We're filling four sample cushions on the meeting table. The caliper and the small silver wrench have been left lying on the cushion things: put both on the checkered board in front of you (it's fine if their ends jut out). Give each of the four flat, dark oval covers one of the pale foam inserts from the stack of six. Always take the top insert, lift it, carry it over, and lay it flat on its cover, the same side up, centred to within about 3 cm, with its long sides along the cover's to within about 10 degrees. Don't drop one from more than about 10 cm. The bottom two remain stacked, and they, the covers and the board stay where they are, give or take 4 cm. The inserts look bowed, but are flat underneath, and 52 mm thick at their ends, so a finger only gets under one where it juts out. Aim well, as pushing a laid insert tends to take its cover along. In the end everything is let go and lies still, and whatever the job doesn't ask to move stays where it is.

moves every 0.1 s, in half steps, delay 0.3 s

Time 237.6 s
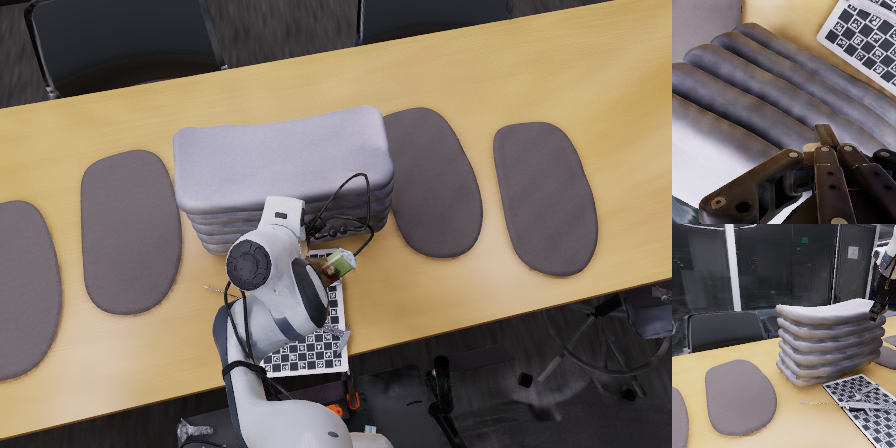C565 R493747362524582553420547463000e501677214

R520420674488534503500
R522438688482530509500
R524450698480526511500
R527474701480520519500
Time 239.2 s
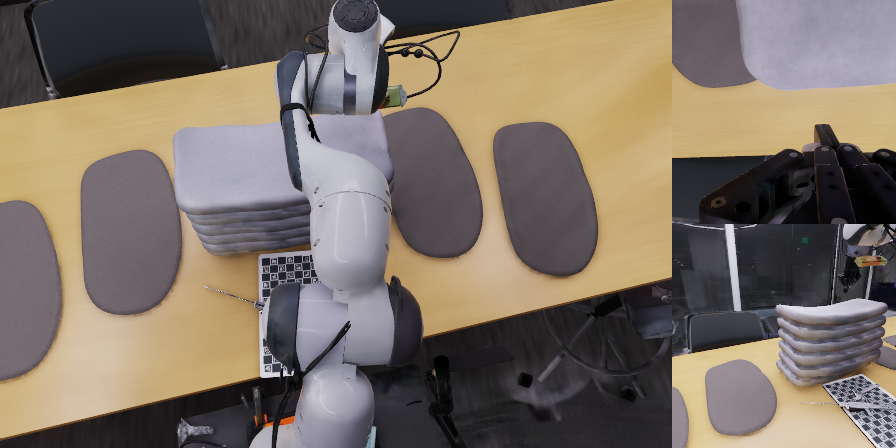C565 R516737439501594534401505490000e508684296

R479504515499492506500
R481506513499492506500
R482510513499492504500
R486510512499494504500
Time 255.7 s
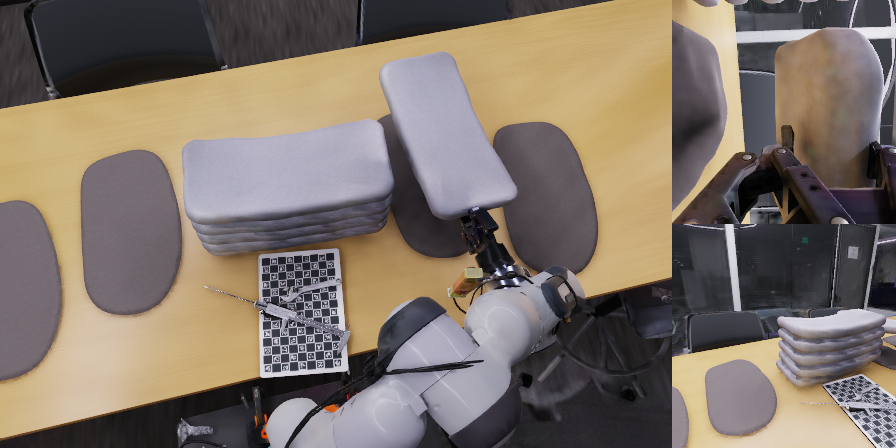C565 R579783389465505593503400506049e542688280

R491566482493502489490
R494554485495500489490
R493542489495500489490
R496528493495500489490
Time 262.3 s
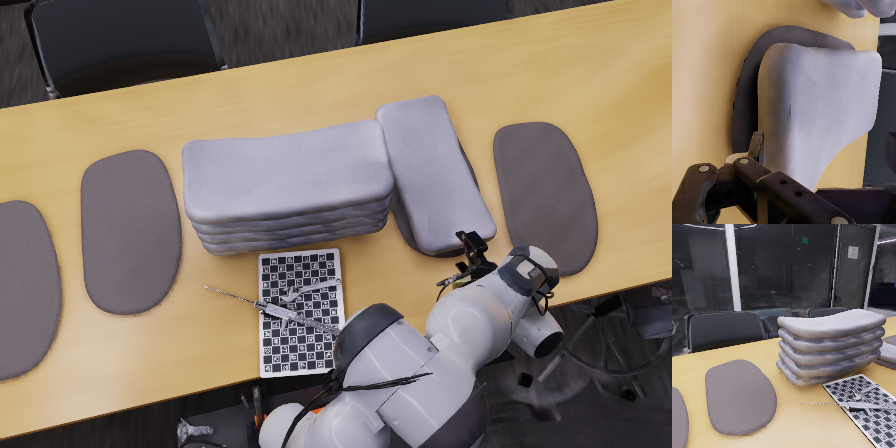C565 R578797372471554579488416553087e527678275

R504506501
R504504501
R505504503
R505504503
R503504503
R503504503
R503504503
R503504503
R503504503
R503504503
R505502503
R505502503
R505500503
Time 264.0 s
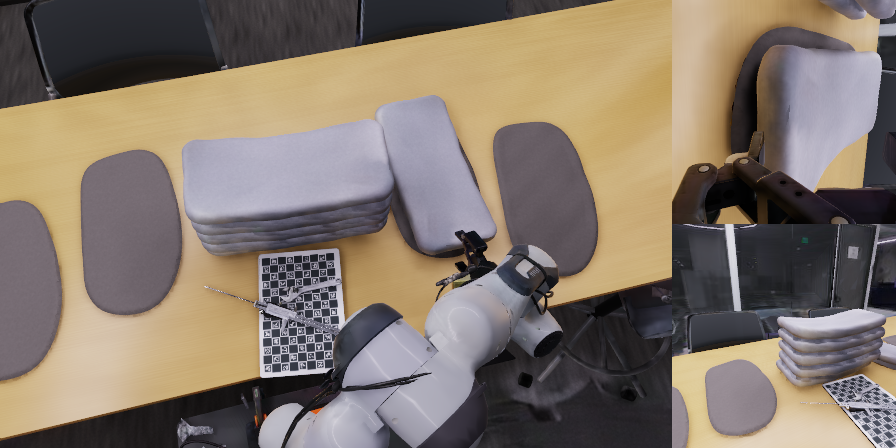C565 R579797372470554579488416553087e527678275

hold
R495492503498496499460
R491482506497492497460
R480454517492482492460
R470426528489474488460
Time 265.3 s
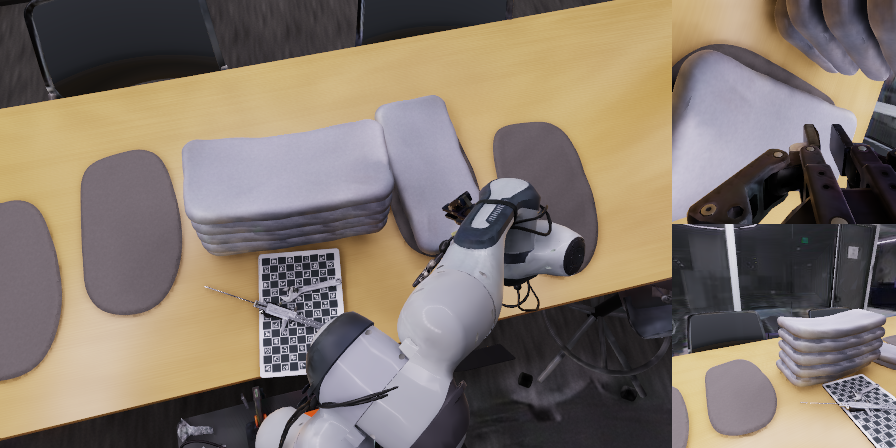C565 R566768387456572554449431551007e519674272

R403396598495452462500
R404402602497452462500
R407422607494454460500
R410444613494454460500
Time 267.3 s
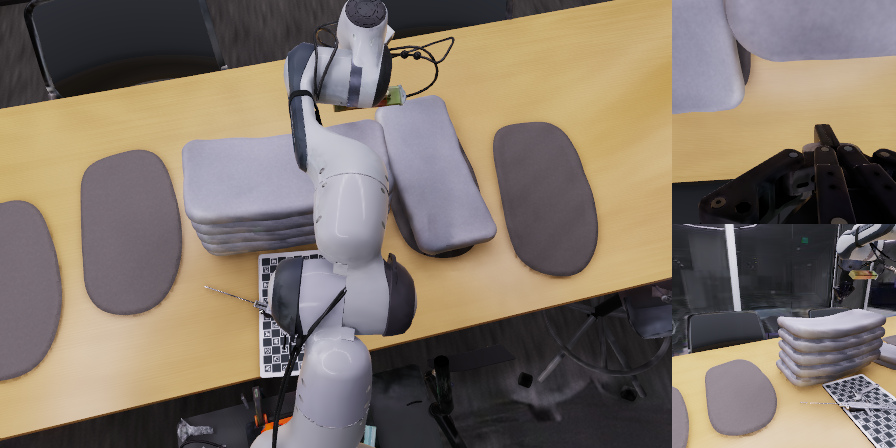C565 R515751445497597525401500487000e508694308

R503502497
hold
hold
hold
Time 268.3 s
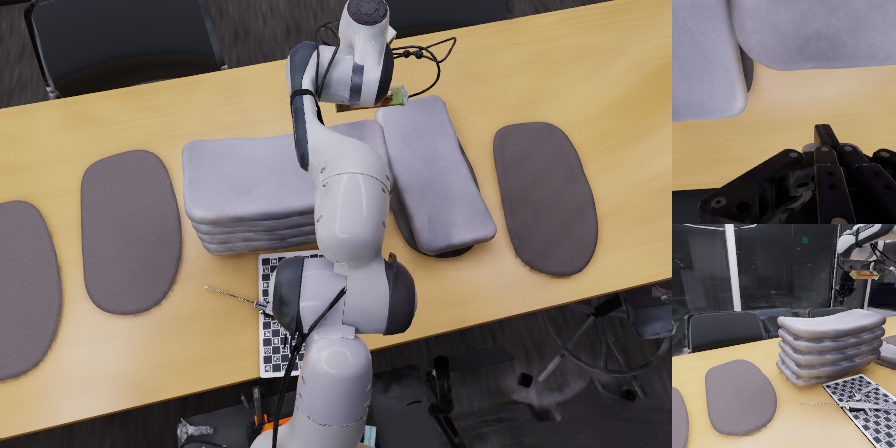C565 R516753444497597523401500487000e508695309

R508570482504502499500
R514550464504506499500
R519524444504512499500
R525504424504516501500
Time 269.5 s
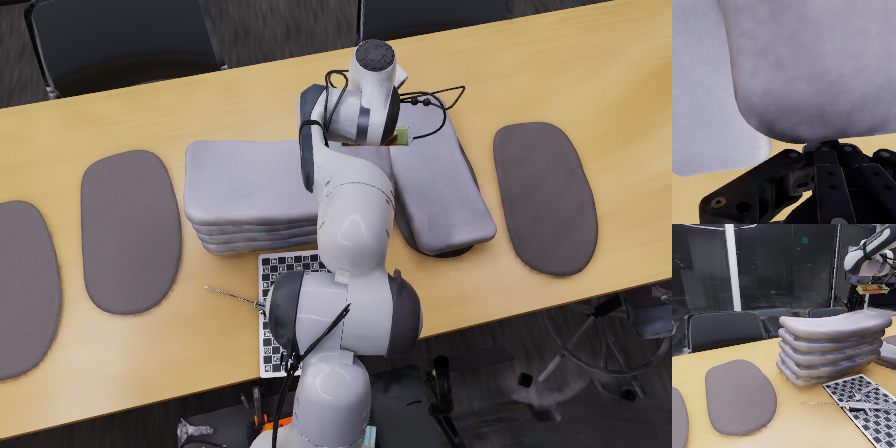C565 R525767430502597523400501502000e508685297

R506494447504508507500
R509486463503504514500
R525464477507500527500
R540446486508494539500
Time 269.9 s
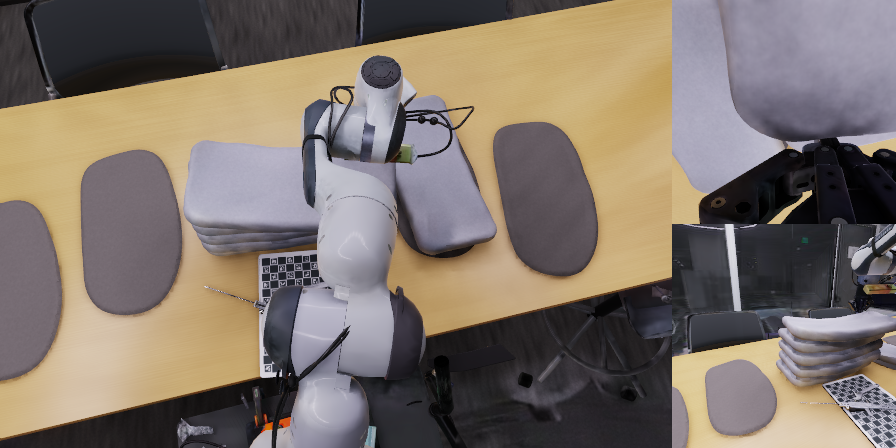C565 R528767422503597522400501508000e508681291

R551444483509492551540
R554448485513492561540
R550470484517494568540
R545494483520494571540
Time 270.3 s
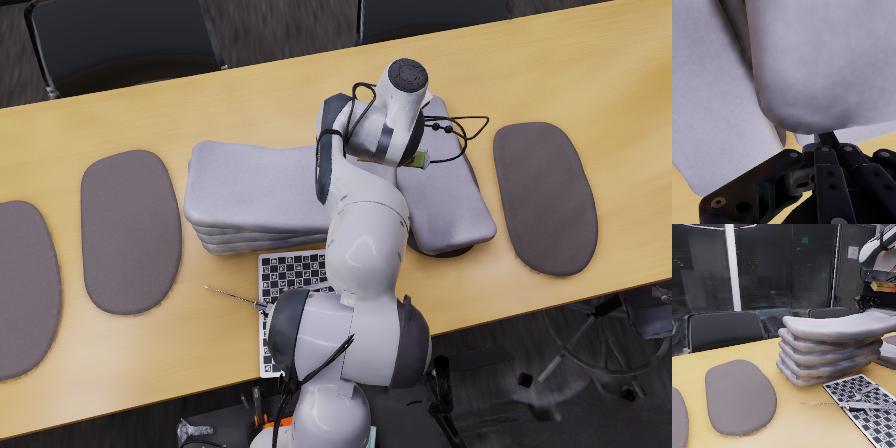C565 R533762420488596524401485509003e511680289

R537508474519496576540
R533514465517496576540
R524510449513498577540
R519506436511498578539
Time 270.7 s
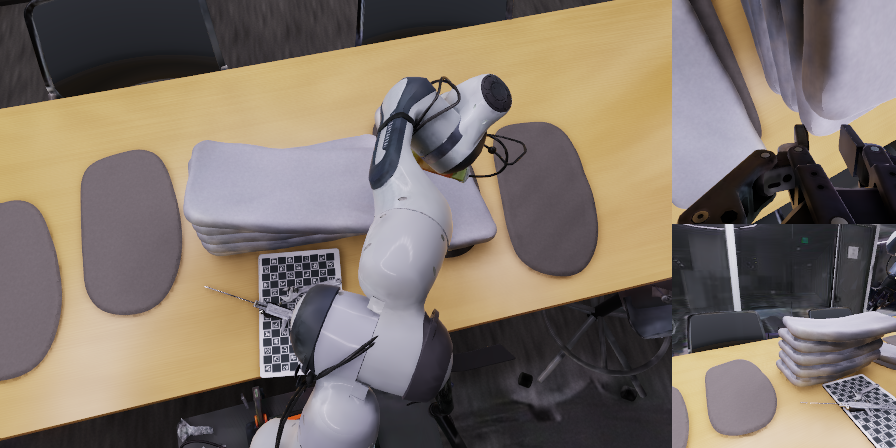C565 R541758415455584530413452505039e519681288

R511502421509498578530
R505500412509500578521
R497506406509506578511
R490512400509510578500
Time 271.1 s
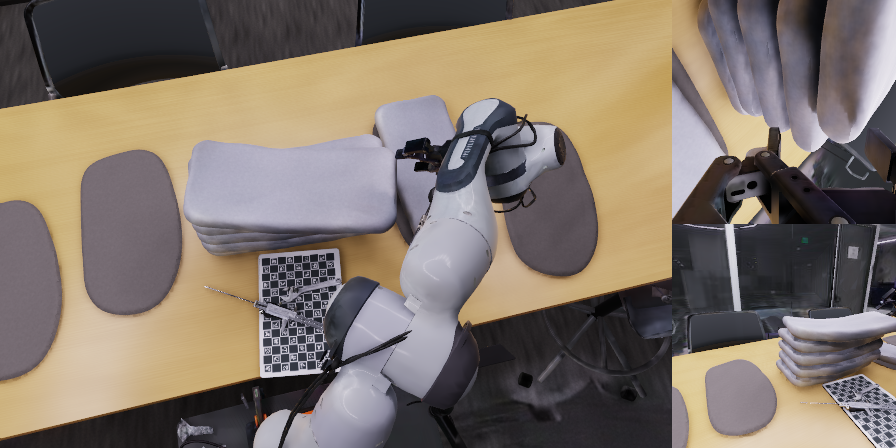C565 R546761404426560531438422503076e529685289

R481518398508518574500
R475520399507522572500
R476514417506522558500
R476508438507520544500
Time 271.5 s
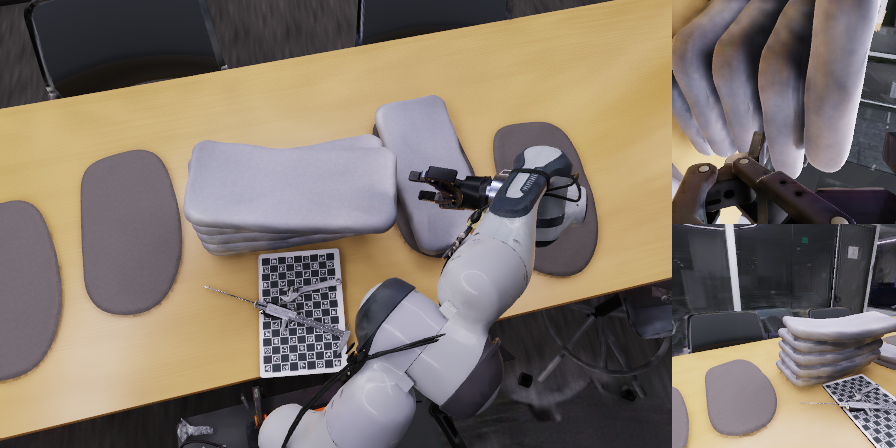C565 R547763389410527533472404502087e538689288

R481498465504516526500
R484490485503512514500
R487486497504508507500
R489484498503508503500
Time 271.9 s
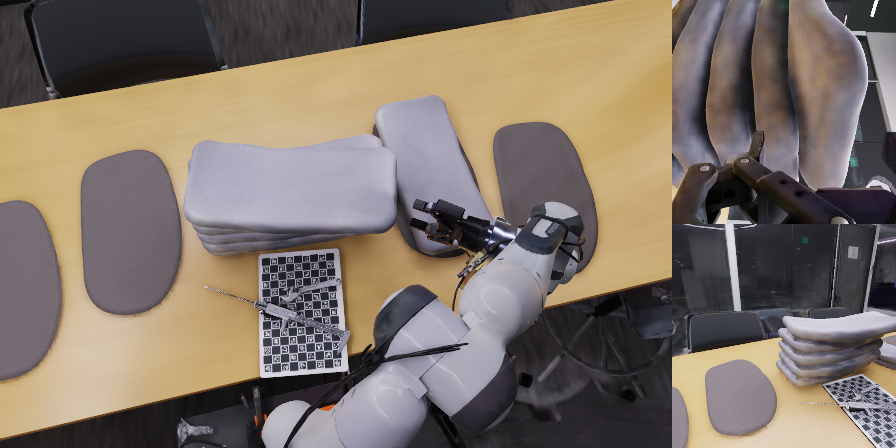C565 R545767378409503540497400502087e542691285

R489486498503506503500
R489488498502506501500
R491490496
R495494497
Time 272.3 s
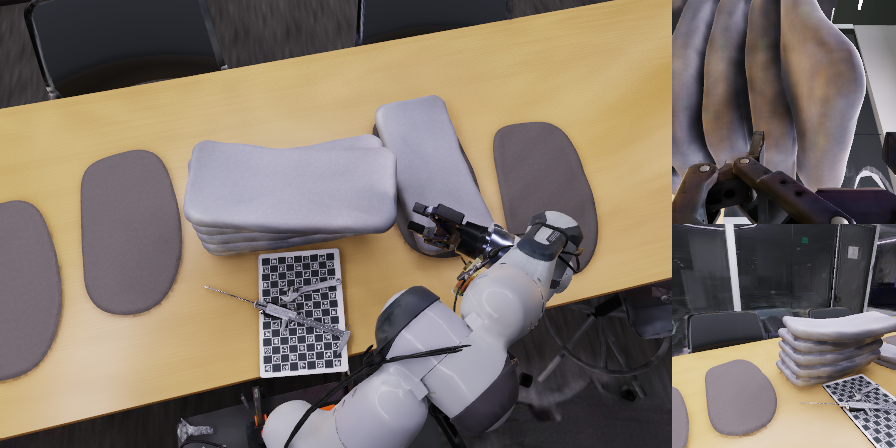C565 R545766378409500542500400501087e542690285

hold
R502502501
R505506505
R503506505
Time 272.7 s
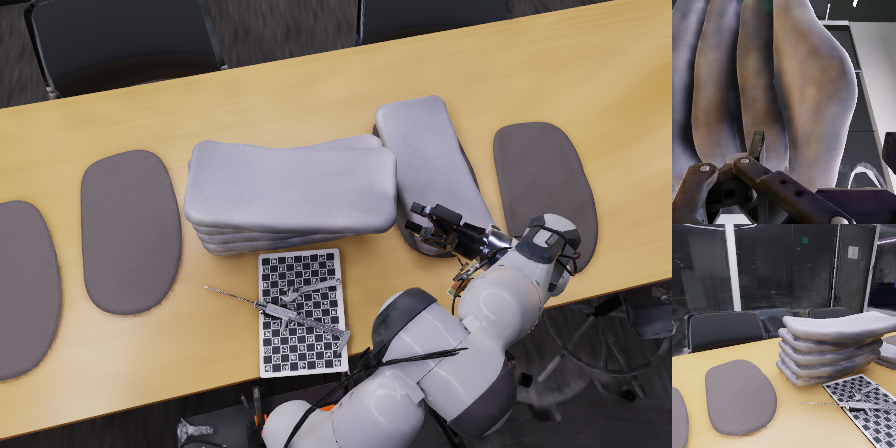C565 R543764377410499543501400500087e541689283

R503506505
R501504504
R502504501
hold
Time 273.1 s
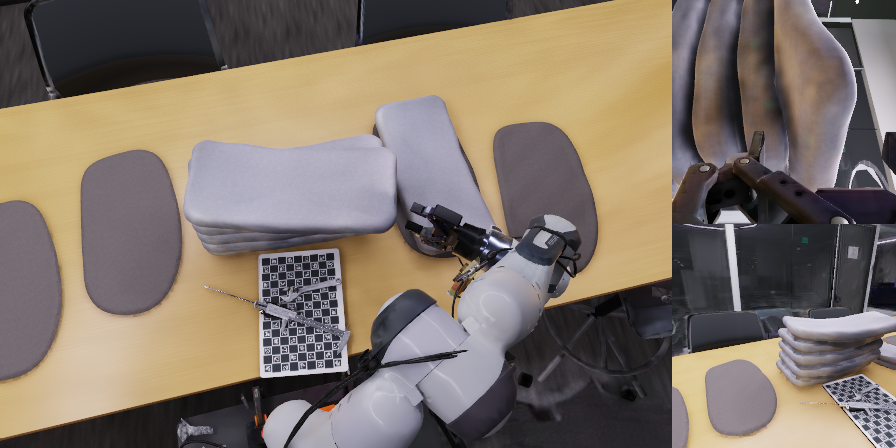C565 R543765377410500544500400500087e541688283

hold
hold
hold
hold
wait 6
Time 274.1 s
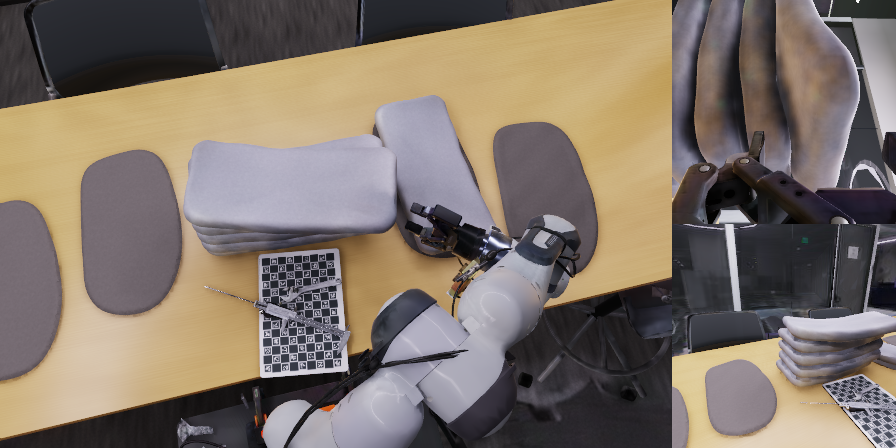C565 R543765377410500544500400500087e541688283

hold
hold
hold
hold
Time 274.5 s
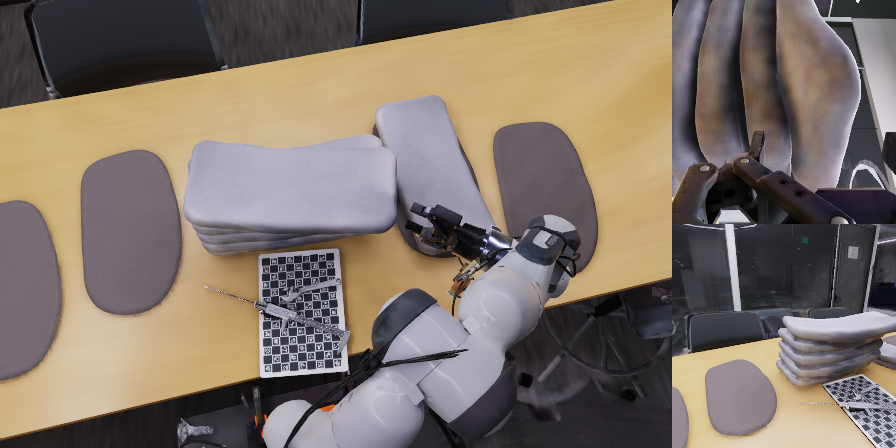C565 R544765377410500544500400500087e541689283

hold
R492498500
R484498500
R464498503500496500500
R443498504500494500500
R427498504500492500500
R417500504498492500500
R428498501
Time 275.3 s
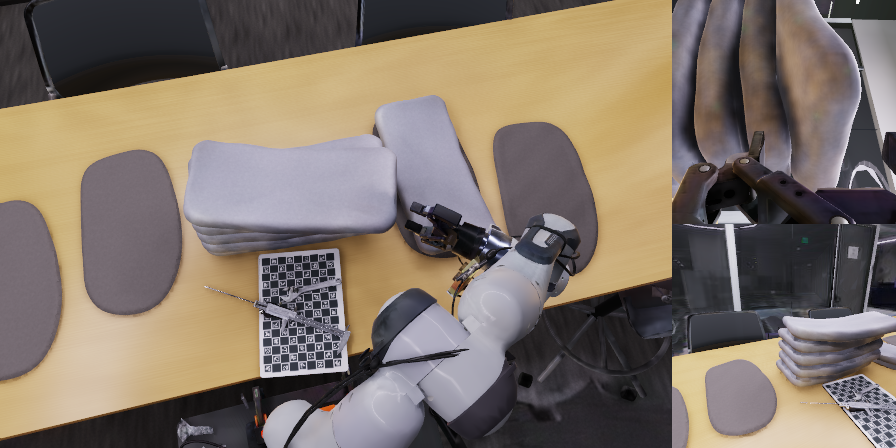C565 R542765378410500543500400500087e541689284

R442496498499498496500
R464496496499502496460
R478494495499504496460
R486494495499504496460
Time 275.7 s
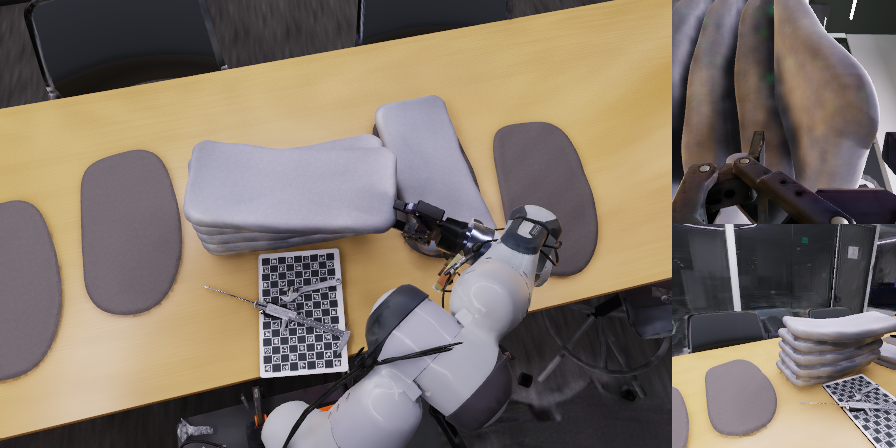C565 R532766379407498537502400500087e539689285

R486496495499506496460
R486496495499506496460
R486496495499504496460
R488496495499504496460
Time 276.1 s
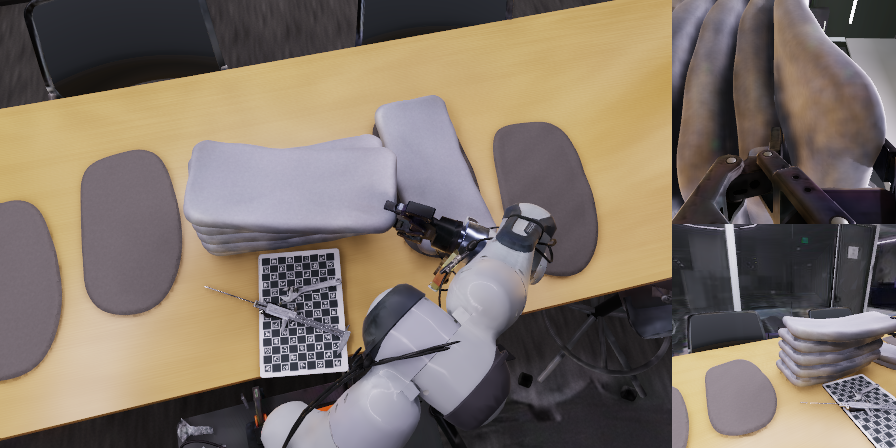C565 R531765379407498537502400500055e538688285

R491496496499502496460
R494498499499502496460
R496500501
hold
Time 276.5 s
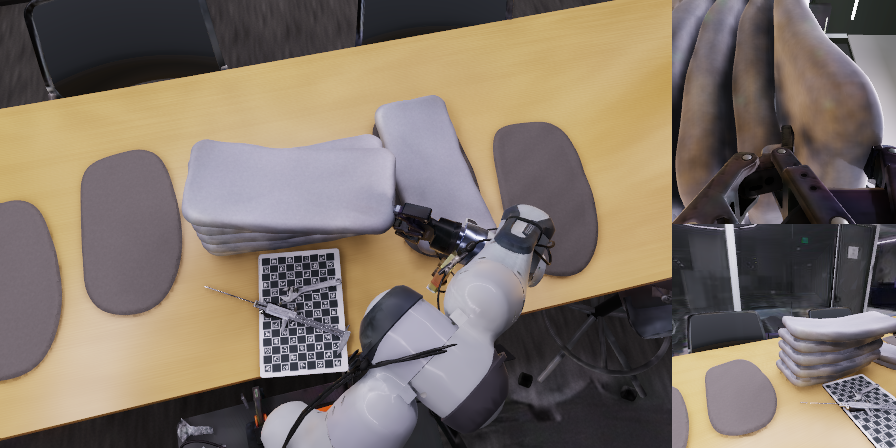C565 R530765378408499539501400500049e537687284

R501504504
R503506503
R502506501
R502506501
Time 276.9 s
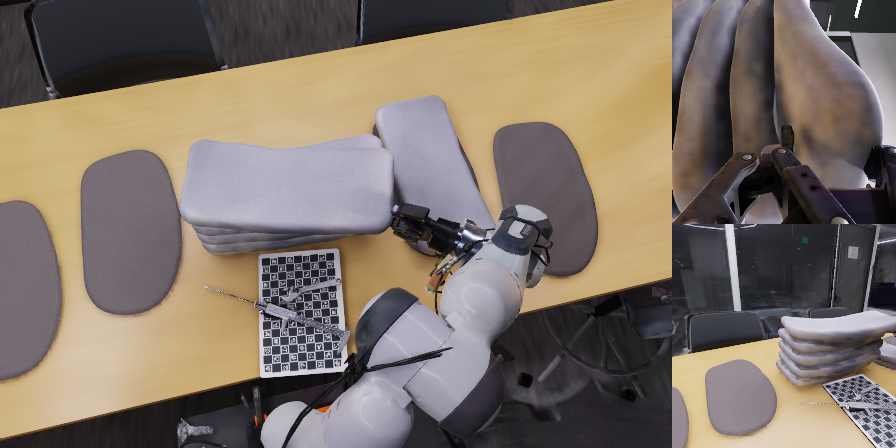C565 R529764378408500539500400500049e536685283

R502504501
R502504501
R502504501
R502504501
R502504501
R502504501
R502504501
R502504501
R502502501
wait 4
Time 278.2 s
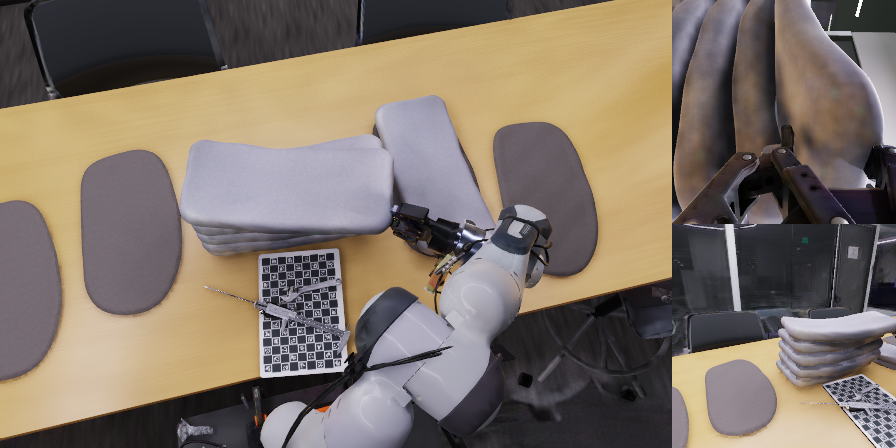C565 R529765379408500539500400501049e536685283

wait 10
R501492498
R501484498
R501462498
R501440496
R499420496
R496404493
R491410490497498505490
R487420489498498507490
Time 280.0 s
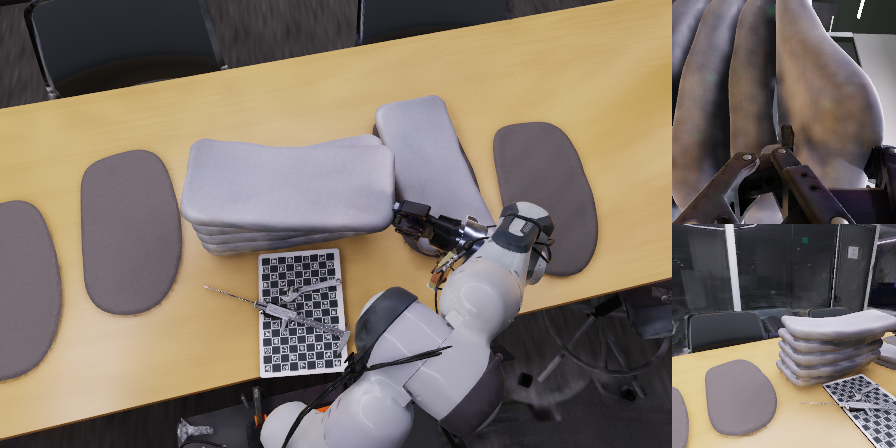C565 R531762380408502539498400499049e535685283

R486442487496498509490
R486458487497500511490
R487468489497500511490
R487470489497500511490
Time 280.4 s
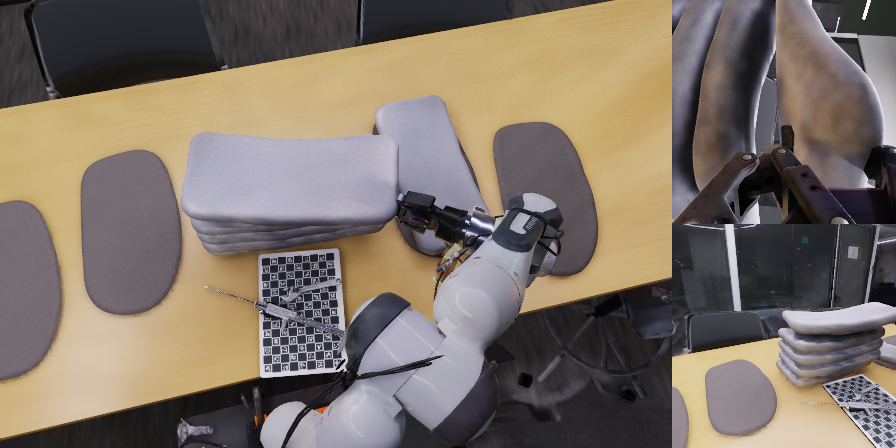C565 R531754380408504539495400499049e532682280

R485470489497500511490
R485470489497500511490
R487474491498500511490
R490480492498502507490
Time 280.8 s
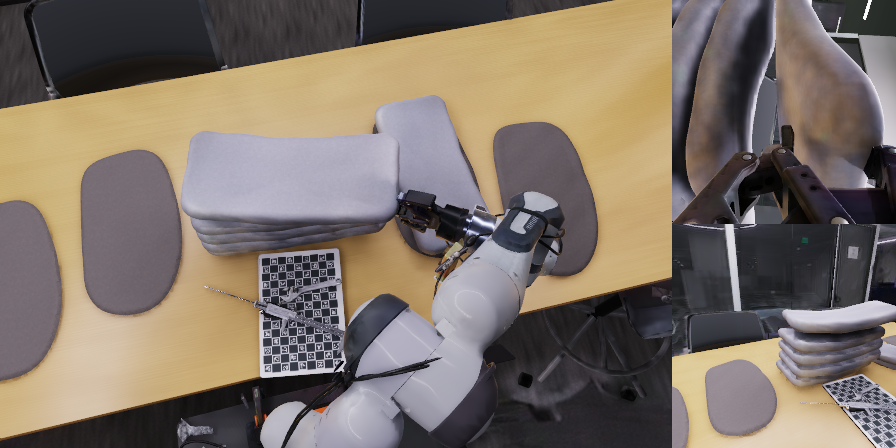C565 R531753380408504539496400499049e532682280

R495488495
R497494497
hold
hold
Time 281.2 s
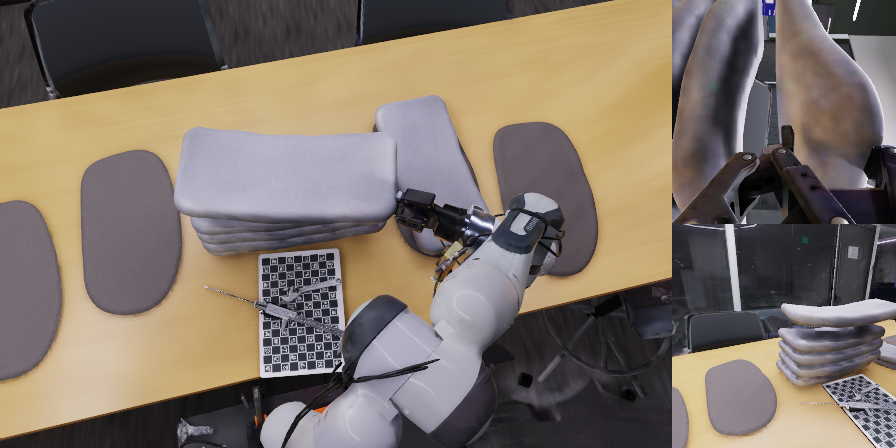C565 R530750379408500539500400501049e531681279

R502504501
R503504503
R503504503
R501504504
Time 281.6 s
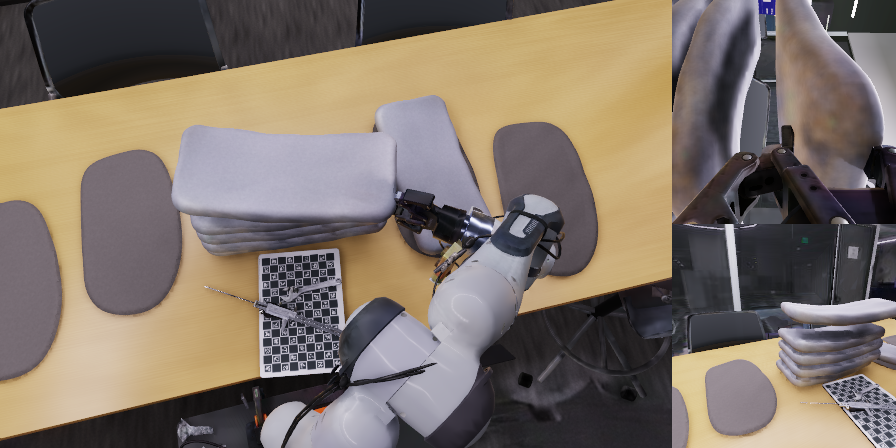C565 R529750378408500539500400501049e530680278

R501504504
R501504504
R501504504
R501504504
R501504504
R501504504
R501504504
R501502504
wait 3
R509502502502502501490
R519502503502504501490
R546504503503514503490
R570506501503522505490
R607508500504536509490
R633510498505544513490
R649514494505550513490
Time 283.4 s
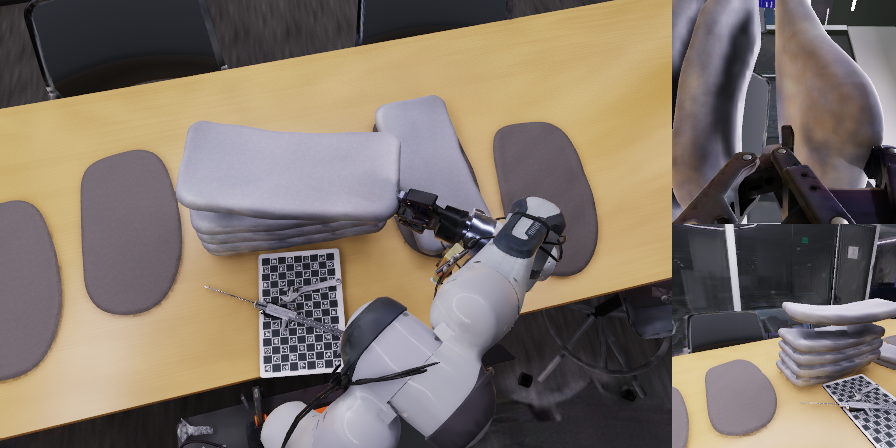C565 R533750379410499544501400501049e532681278

R655518493503554514490
R654524491502556510490
R650526492500556508490
R648530489499556504490
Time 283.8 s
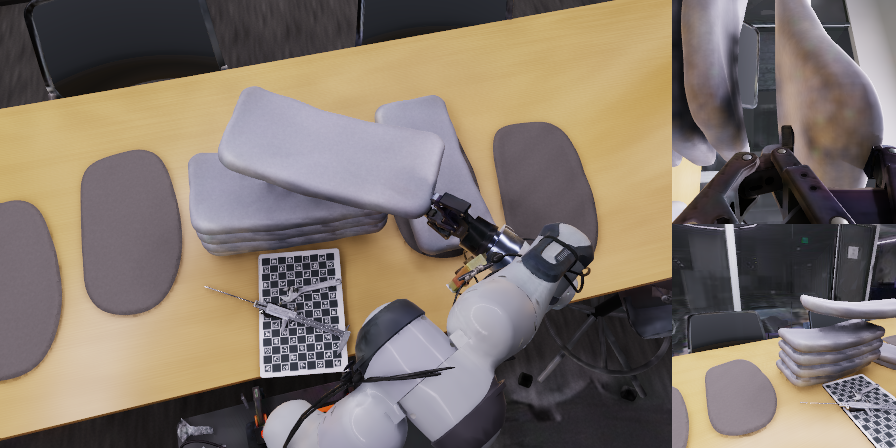C565 R555752380424493564508400498049e536682277

R646532489497556503490
R645538485496556499490
R642542484493556498490
R637548481493556496490
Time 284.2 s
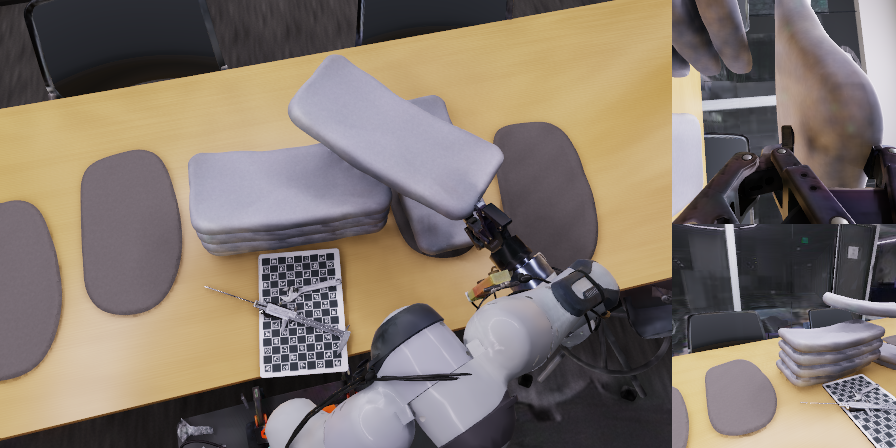C565 R579756380446491584511401496049e539684275

R633552480490556494490
R626558477487554491490
R619564475485554489490
R615568474485552487490
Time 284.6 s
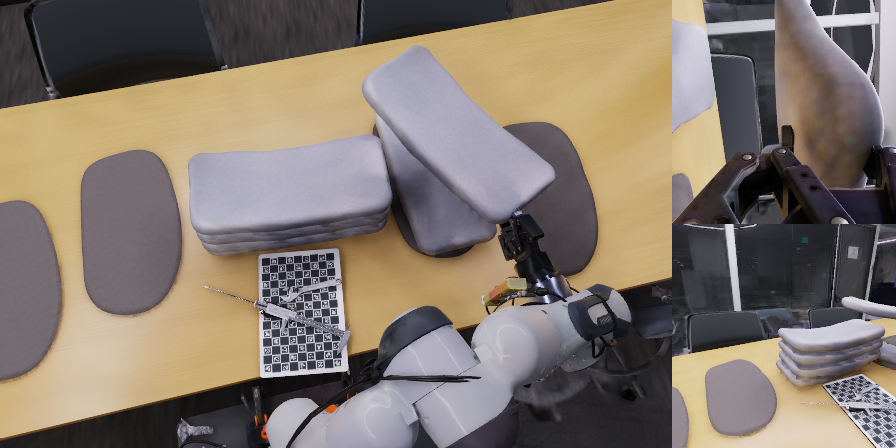C565 R602763379473495596509400498049e541685275

R609572473482552486490
R605576474482550486490
R601578475480550486490
R586578481483542488490
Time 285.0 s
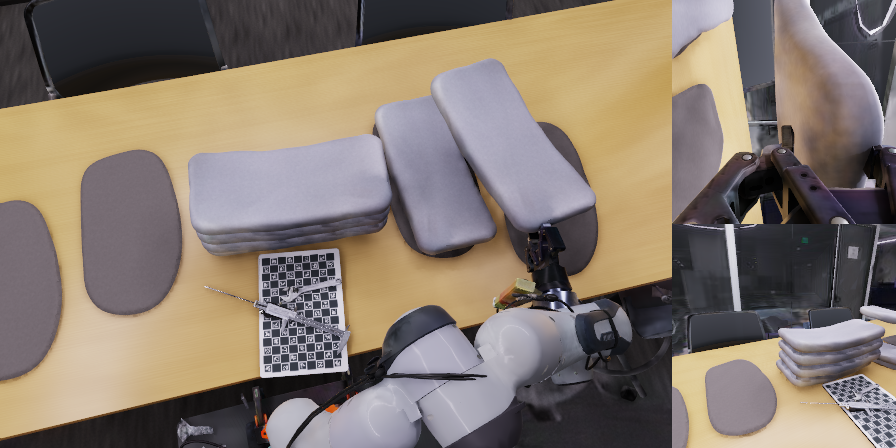C565 R622773376502504600505400504049e543686276

R573578486485532487490
R548574494489518490490
R531574499492510492490
R519564502494504493490
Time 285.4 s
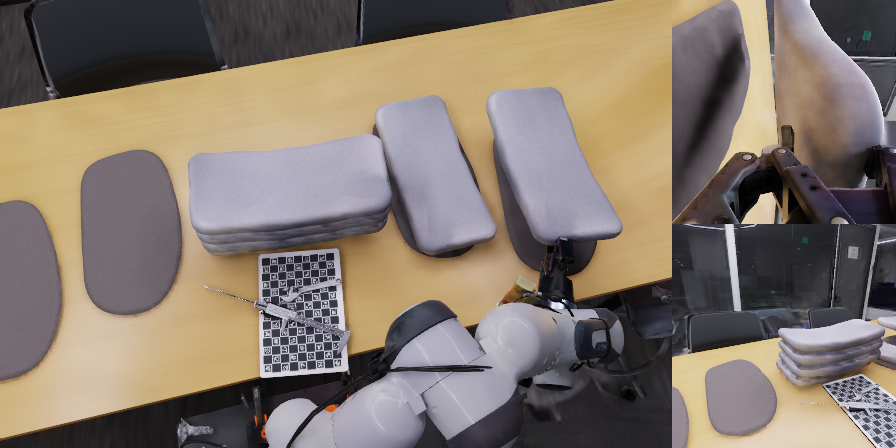C565 R635785372526511596503401511049e545689278

R513554503496502493490
R510534506498500492490
R508518506500498492490
R506502507501498494490
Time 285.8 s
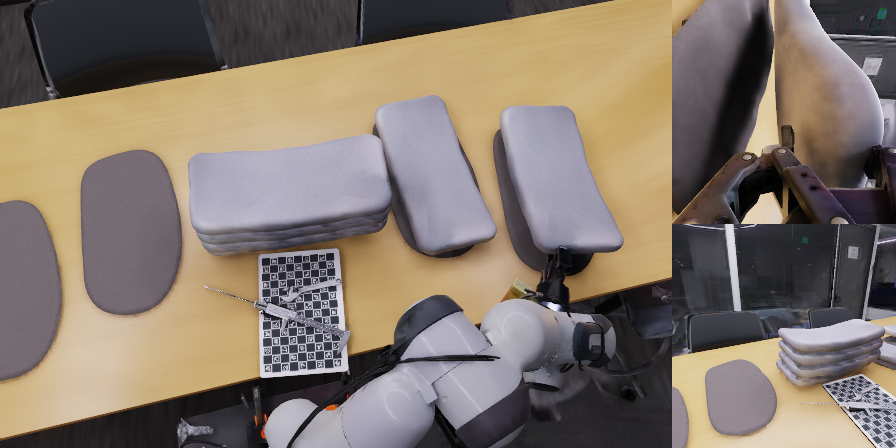C565 R638796371531514594503401514049e548693282

R503496505501498494490
R503494503501498494490
R502494501501498494490
R502494501501498494490
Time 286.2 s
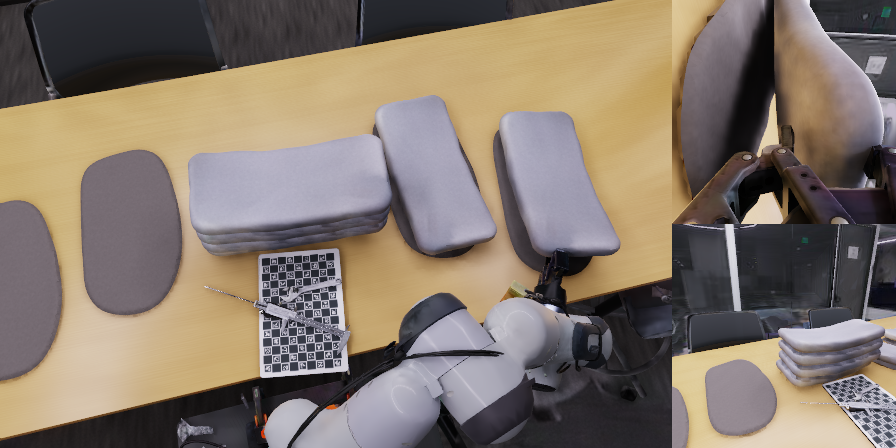C565 R639799371532514594503401514049e550696283

R502494501501498494490
R500494502
R500496502
hold
hold
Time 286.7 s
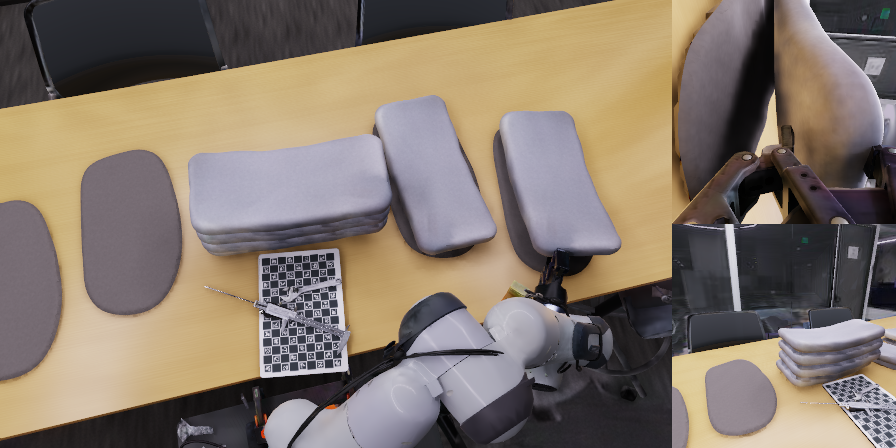C565 R639798371531514594501401514049e550696283

hold
hold
R500500500500500500539
R500500500500500500539
